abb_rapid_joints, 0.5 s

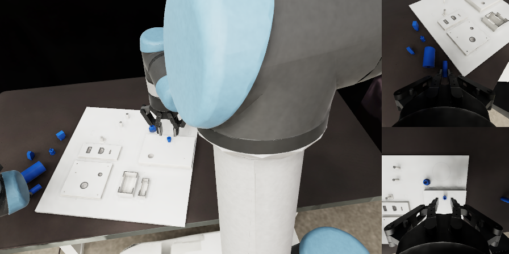R joints -169 -76 119 -133 -90 27, 455 -20 70, 0 0 -100, -26 -97 0, 34. L joints -164 -78 149 -173 -117 63, 341 373 25, 31 -38 -87, -77 -64 0, 13. Camera -127 -14 708, 67 -8 -74, -15 -99 -2
T_ROB_R: MoveAbsJ [-168.5,-75.8,118.9,-133.3,-90.1,26.6], vmax, fine, tool0;
T_ROB_R: g_MoveTo 34.3;
T_ROB_L: MoveAbsJ [-163.9,-78.2,148.9,-173.2,-116.8,63.4], vmax, fine, tool0;
T_ROB_L: g_MoveTo 12.5;

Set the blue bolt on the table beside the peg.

T_ROB_R: MoveAbsJ [-168.6,-72.9,120.4,-137.8,-90.1,26.8], vmax, fine, tool0;
T_ROB_R: g_MoveTo 28.4;
T_ROB_L: MoveAbsJ [-163.1,-80.3,148.4,-170.1,-117.0,64.2], vmax, fine, tool0;
T_ROB_L: g_MoveTo 31.5;
